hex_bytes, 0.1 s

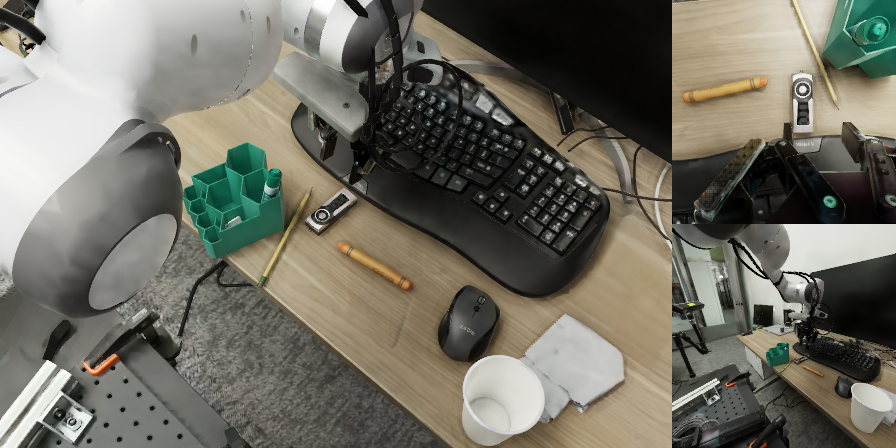R 7 784 580, -17 97 -17, -70 0 71, 53. Camera 873, 0 85 53, 100 0 0

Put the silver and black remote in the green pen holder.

8028037F67FA7FA81166E
